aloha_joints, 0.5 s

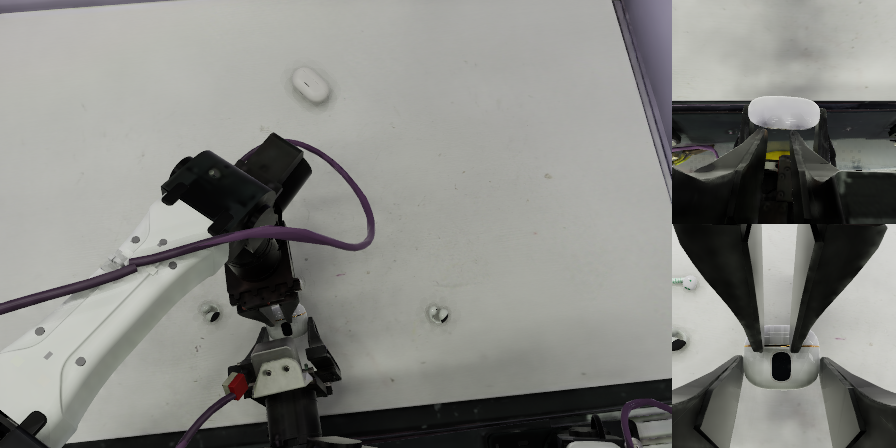R joints 83 107 57 -6 72 46, 195 42 95, 97 7 -24, 10 -99 13, 54. L joints -40 113 94 -76 12 -45, 218 49 113, -19 -10 -98, 10 -99 8, 16. Camera 135 -11 771, 27 -3 -96, -11 -99 0
[-0.699, 1.974, 1.640, -1.324, 0.202, -0.782, 0.19, 1.449, 1.862, 0.989, -0.098, 1.263, 0.809, 0.62]

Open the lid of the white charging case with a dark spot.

[-0.670, 2.032, 1.678, -1.283, 0.192, -0.751, 0.18, 1.450, 1.858, 0.998, -0.113, 1.265, 0.817, 0.14]
